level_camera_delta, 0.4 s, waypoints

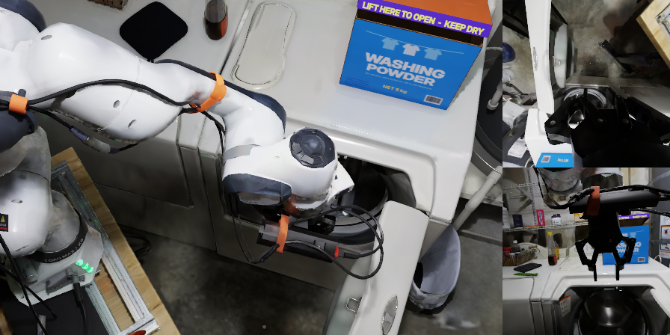R 91 989 401, 1 100 2, -96 1 27, 46. Camera 1113, 0 87 49, 100 0 0

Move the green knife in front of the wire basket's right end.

R486500500498501502499
